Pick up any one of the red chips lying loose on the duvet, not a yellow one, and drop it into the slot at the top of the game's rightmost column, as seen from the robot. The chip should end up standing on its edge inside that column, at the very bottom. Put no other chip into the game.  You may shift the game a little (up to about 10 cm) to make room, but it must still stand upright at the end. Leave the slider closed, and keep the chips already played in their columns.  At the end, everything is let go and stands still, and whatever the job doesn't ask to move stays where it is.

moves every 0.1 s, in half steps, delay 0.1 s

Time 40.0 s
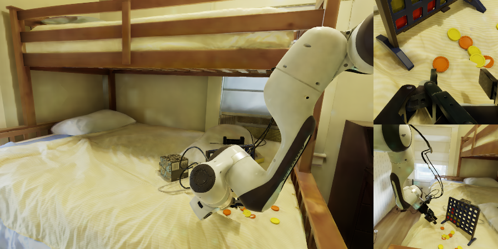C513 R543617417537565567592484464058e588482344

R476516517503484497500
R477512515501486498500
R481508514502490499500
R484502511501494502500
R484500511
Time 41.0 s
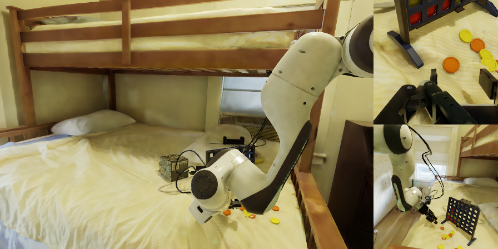C513 R540619420532564570594483472058e587484345

hold
hold
hold
hold
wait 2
R509506516500500500487
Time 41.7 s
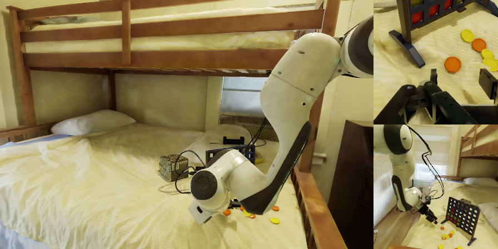C513 R540620420532564570595483472058e586484345

R518516532502500499487
R527528551502500501489
R532538560
R526536547
R522540540502504508500
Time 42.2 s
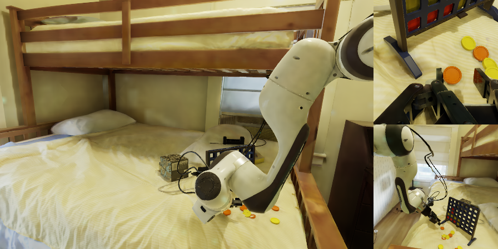C513 R543622426532563571595482473045e585486347

R515538529503504510500
R510534522503502510500
R508532512502502508500
R504532507502504508500
R503524503502504506500
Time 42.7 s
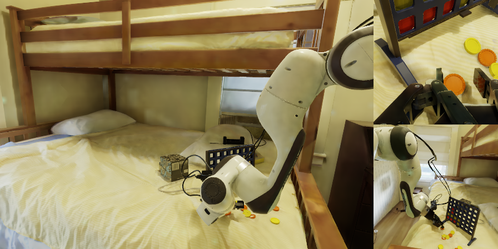C513 R546628431530562572595484473045e584490350

R501522502500504506500
R500522500500504506500
R500518500500504506500
R501522498500504506500
R503524495500502506500
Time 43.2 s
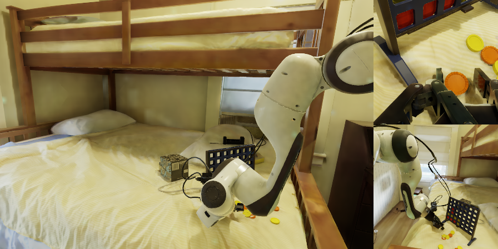C513 R547630432530562572595485473045e583491351

R502526493
R502526491
R501526489497504505500
R501526487497504505500
R501524487497504505500
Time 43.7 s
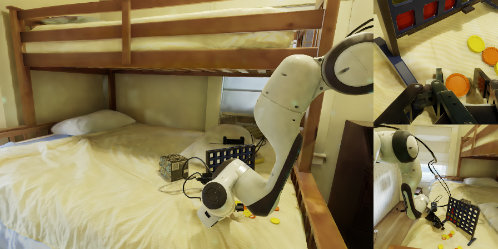C513 R547630432530561573595485473045e583492351

R501524487497504505500
R501522487497504505500
R501522487497504505500
R501522487497504505500
R501520487497504505500
R501520487497504505460
R501520487497504503460
R501520487497502503460
R502520487497502503468
R502520487497502503470
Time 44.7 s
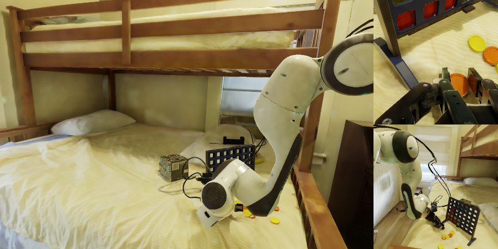C513 R546631432530562573595486473030e582492351

R502520487497502503470
R502520487497502503470
R502520487
R502520487
R502520487
R502520487
R502520487
R502520487
R502520487
R502520487
R502520487
R502520487
R502520487
R502520487
R504508486497510511490
R504494486497518518490
R507476490498530528490
R510456491495536535490
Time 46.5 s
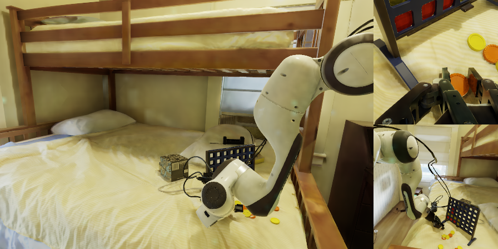C513 R546631432530562572595490469030e583491351

R513436496497542540490
R521422500498542542490
R529414500498544542490
R536414496498544542490
R542414494497544540490
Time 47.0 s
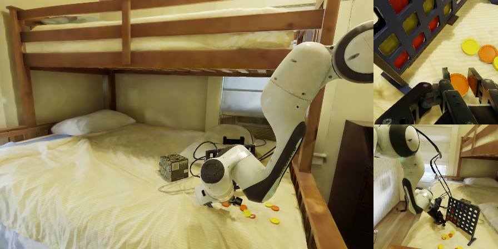C513 R546622435530570565585511449030e589486351

R544414494497544540490
R546414493497544540490
R548414494498544542490
R551414496498544542490
R554414499498544542490
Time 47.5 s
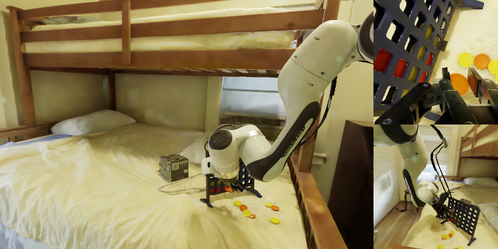C513 R551609438528577558565529430030e599477349

R554416501497544540490
R555416503499542540490
R555418503499542540490
R555420503500542542490
R553424503498542542490
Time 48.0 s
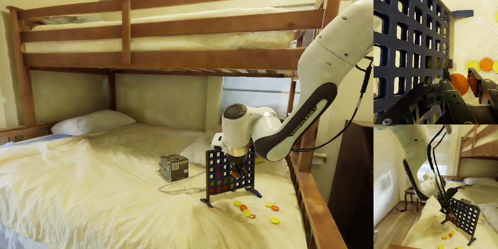C513 R558595444522583552537542417030e610469346

R554426505497542540490
R554428507497544540490
R552430508499544540490
R548434509499542540490
R546438510499542540490
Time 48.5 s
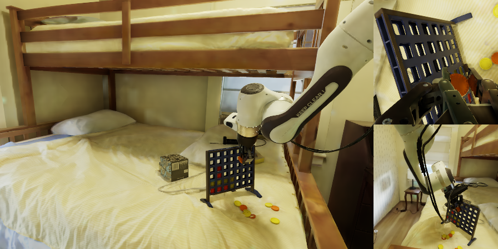C513 R565582450514587548504548412030e619465342

R546442510498542542490
R545446510498542542490
R543450511497542540490
R541454511499542540490
R535458513499542540490
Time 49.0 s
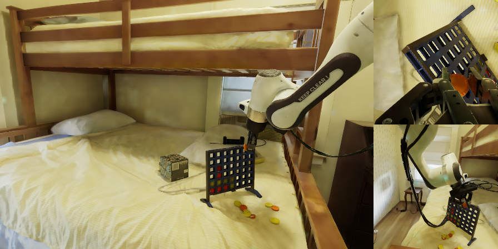C513 R571571456503589546471545415030e625462339

R532462511499540540490
R531468512497540540490
R529472513497540540490
R525478514497542540490
R521484515497542540490
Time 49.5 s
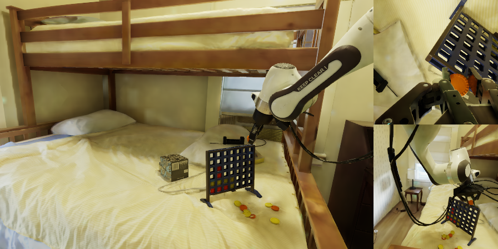C513 R576565463493588547442534426030e628462338

R515490515497542540490
R513496515499540540490
R509502508498530530490
R506510507497526526490
R504514505496524524490
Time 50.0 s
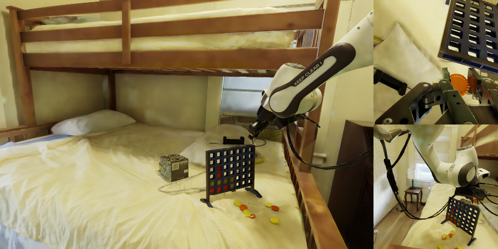C513 R578562468484585550421519442030e629462339

R502514508498524523490
R501514504497520520490
R501516502497518518490
R499516502497518518490
R497516503497520520490
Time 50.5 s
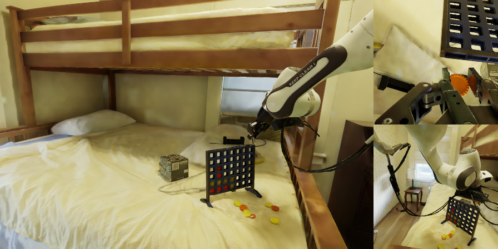C513 R578564471480583552413509452030e627463341

R496512499498514515490
R497510497498510509490
R500508492497506505490
R499506490497504503490
R499504490
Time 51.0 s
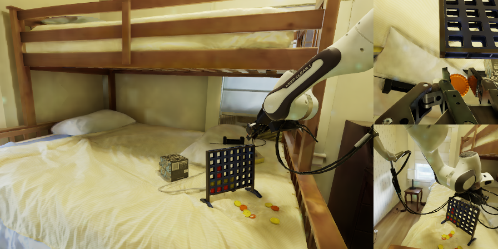C513 R577565473479582553409504458030e626464343

R499504490
R501504489
R502504491
R504502493
R502500493
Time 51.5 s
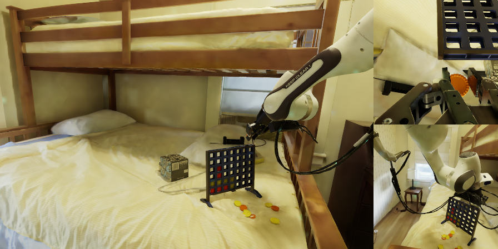C513 R577565472479582553409503459030e626464343

R503498495
R501496496
R501496496
R501496496
R501496496
R501498496
hold
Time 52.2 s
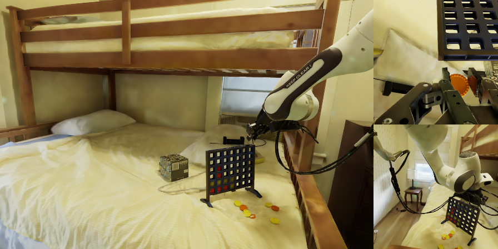C513 R577565472479582553409502459030e626463342

hold
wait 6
R501504502
R500508500
R502516499
R501522498
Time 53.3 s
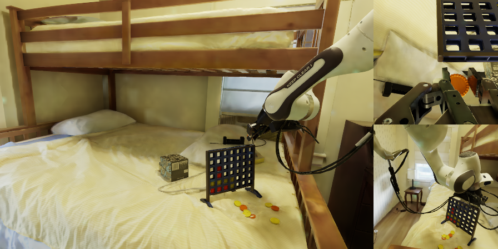C513 R577566471479583552409502459030e627463342

R502522499
R501522502
R502524506
R502524508
R503524510
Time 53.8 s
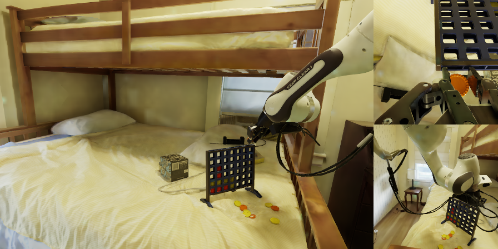C513 R577568469479584551409501459030e626463342

R502518514506498500490
R502512514506498500490
R502508516506500500490
R502506516506500500490
R502506516506500500490
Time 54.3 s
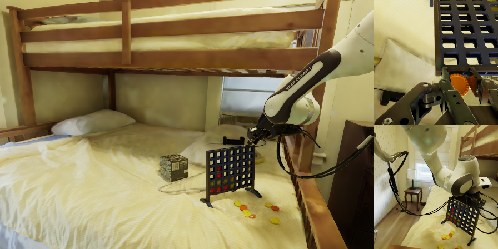C513 R578570469478584550409501459030e626464343

R501508512
R500508508
R499504504
hold
R498496501
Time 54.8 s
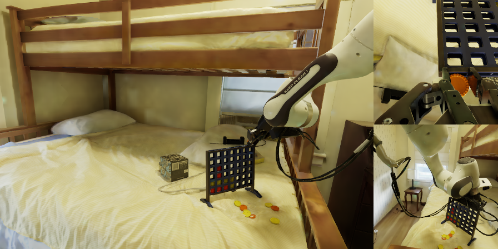C513 R578571470479582552409502459030e625464344

R498496501
R498496501
R498496501
R500496500
R500496500
R500496500
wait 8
R502502499
R502504499
R502506499
R499510498
R499512498
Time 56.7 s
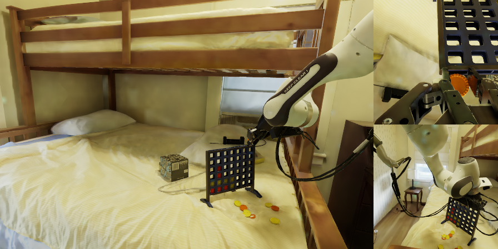C513 R578571471478582553409502460030e625464344

R499516498
R499516498
R502516499
R502514499
R502514499
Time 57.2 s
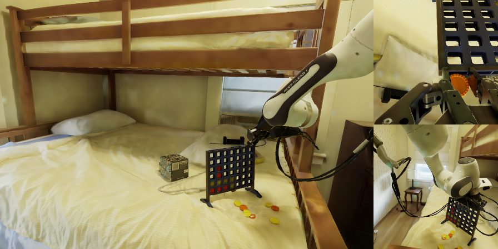C513 R578571471478582553409502459030e625464344

R500512500
R499512498
R500512500
R500508500
R501504502
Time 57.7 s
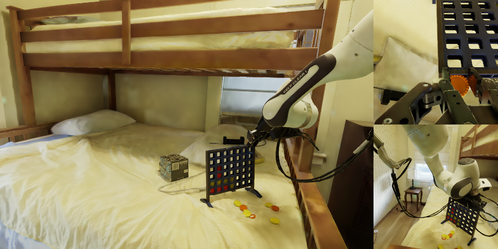C513 R578572470478583552409502459030e625465345

R501504502
R501504502502500499520
R501504502500500500520
R500504500500500500520
R500502500500500500514
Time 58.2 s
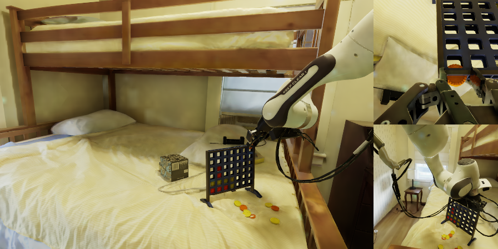C513 R578573470478582552409502459041e625465345

R502500501500500500505
hold
hold
hold
hold
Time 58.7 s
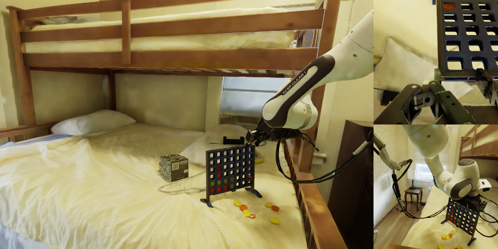C513 R578573470478583552409502459050e625465345

R498496501
R496494499
R496494499
R498482494502500499510
R502468487502500499510
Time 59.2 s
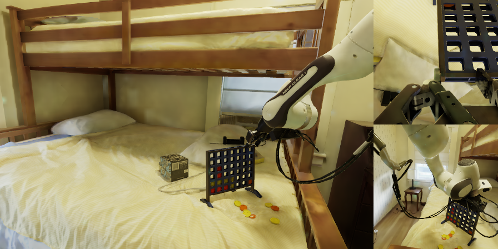C513 R578573470478583552409502459051e625465345

R509440473502500499522
R516418456501502502515
R523404435496502501526
R529396419494502502517
R526424430494502502510
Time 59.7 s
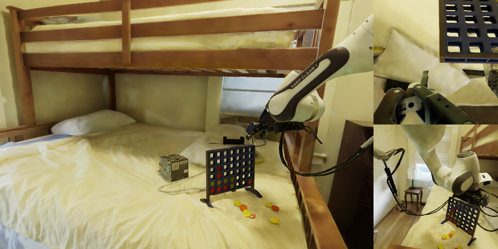C513 R579562469478581554409504458083e629462339

R519456444494502502500
R514488461494504500500
R509506473494504500500
R505510482493504498500
R506506486496502499500
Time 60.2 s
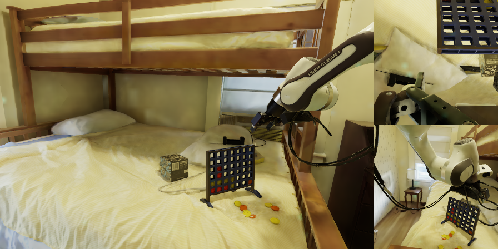C513 R582554462477581554409503458088e635459330

R503502489
R504498491
R502496493
R501496496
hold
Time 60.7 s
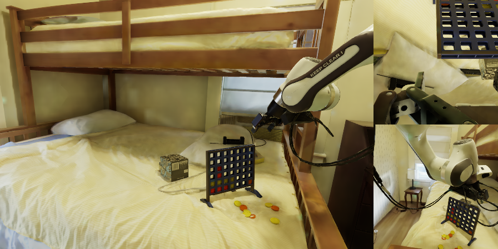C513 R582555461478582553409502459088e636459329

hold
hold
hold
hold
hold
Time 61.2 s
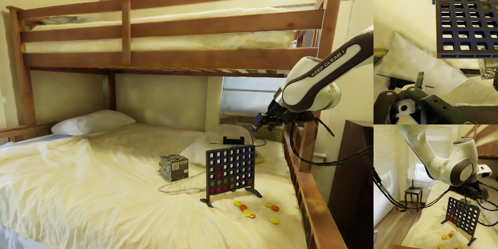C513 R582555460478582553409502459088e636459329

hold
hold
hold
hold
hold
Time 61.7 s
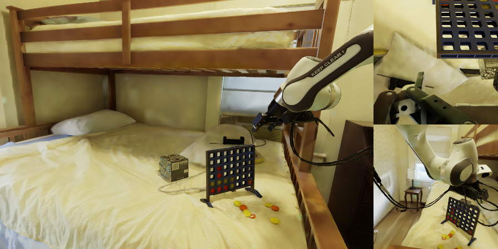C513 R582555460478582553409502459088e636459329

hold
hold
hold
hold
hold
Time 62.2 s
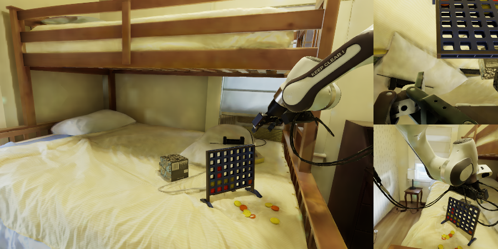C513 R582555460478582553409502459088e636459329

done
